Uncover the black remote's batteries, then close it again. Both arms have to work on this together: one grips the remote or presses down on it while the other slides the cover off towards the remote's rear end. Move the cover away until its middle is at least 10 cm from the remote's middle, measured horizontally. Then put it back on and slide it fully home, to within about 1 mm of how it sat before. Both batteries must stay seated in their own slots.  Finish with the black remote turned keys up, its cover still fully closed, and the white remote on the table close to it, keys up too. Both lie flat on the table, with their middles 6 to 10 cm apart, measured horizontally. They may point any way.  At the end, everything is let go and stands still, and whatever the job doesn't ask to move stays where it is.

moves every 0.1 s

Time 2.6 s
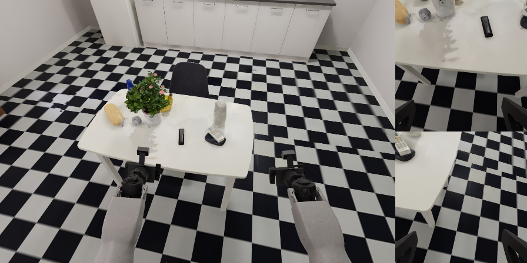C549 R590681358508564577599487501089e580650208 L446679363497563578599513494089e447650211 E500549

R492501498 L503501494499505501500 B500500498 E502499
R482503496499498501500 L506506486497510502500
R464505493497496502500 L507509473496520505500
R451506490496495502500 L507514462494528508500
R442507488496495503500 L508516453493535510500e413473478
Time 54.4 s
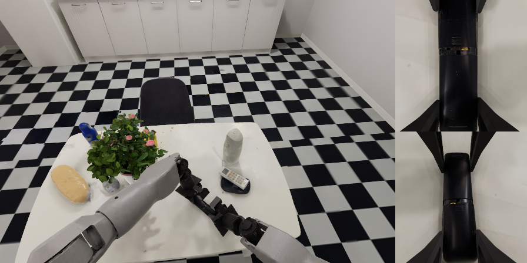C549 R514713321446567550567499574035e616643220 L498716335530591472433499425038e426635263 E500549

R498502496500495501500
R497502498499500501500
R498501501499507501500
R498502501500505500500 L500501500
R497501500500499500500 L500501499
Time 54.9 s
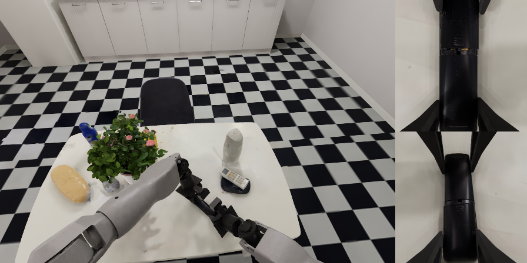C549 R514713321447567552569499572035e616644219 L498716335530591472433499426038e426635263 E500549

R496501502499497501500 L502501497
R494500503 L504501496
R493500504 L505501495
R493500505 L505501495
R492499505 L505501495
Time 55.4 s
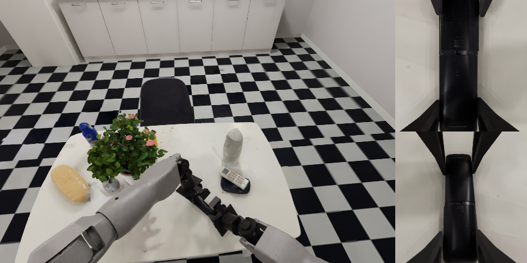C549 R513713321446568550567499574035e616644220 L498716335529592473434499425038e426635263 E500549

R491499506 L505501495
R491499505 L505501495
R492499504 L506501495
R496500501 L505501496
R498500499 L503501497
R500501497 L501501499
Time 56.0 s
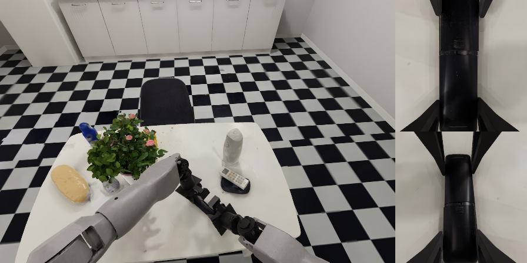C549 R513713322446568550567499574035e615644221 L497716335529592474434499425038e426635263 E500549

R502501496 L500501500
R501501497
R500502498
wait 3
R500501500
R500501501
R500501502
R500501503
R500501503
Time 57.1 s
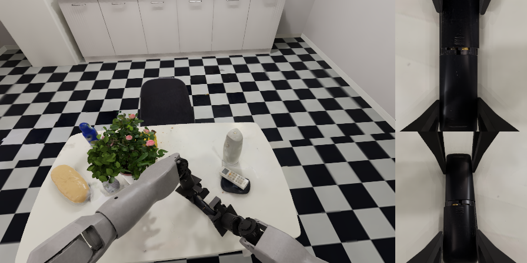C549 R513713321445567550567500574035e616644220 L498716335529592473434499425038e426635263 E500549

R500501503
R500500503
R500500503
R501501503
R500501503
R500500503
R500500503
R500501503
R501501503
R501500504
R502500505
R503500506
R504500506
R503500506
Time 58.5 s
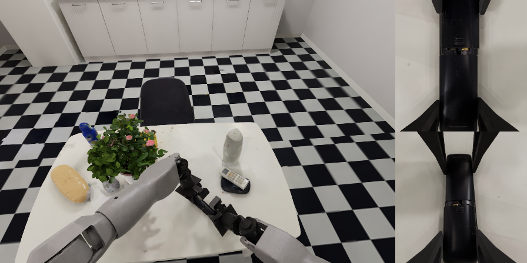C549 R513713321444567549567501574035e616644220 L498716335530592473434499425038e426635263 E500549

R503500506
R503500506
R503500506
R503500506
R503500506
R503500506
R503500506
R504499504
R504499501
R505498499
R505497498
R504498499
R502498501 L497501501
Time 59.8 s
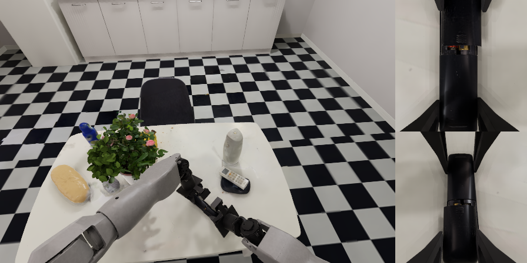C549 R515713320445567549567501574035e617643219 L499716335530591472433499425038e426635263 E500549

R502499503 L497501501
R502499503 L497502501
R502499503 L497502500
R502500503 L497502500
R502500503 L497502501
R501500503 L497502501
R501500503 L498502500
R501500502 L499502500
R502500502 L499502500
R501500502
R500500502
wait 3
R501501502
R502501503
R502502502
R501503501
R501503500
R501503500
R501503501
R501503501
R501502500
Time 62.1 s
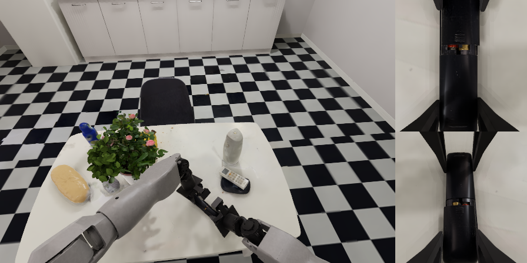C549 R515713320445567549567501574035e617643219 L499716335530591472433499425038e426635263 E500549

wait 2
R500501501
R501501501
R501502501
R501504501
R501504500
R500503500
R500503500
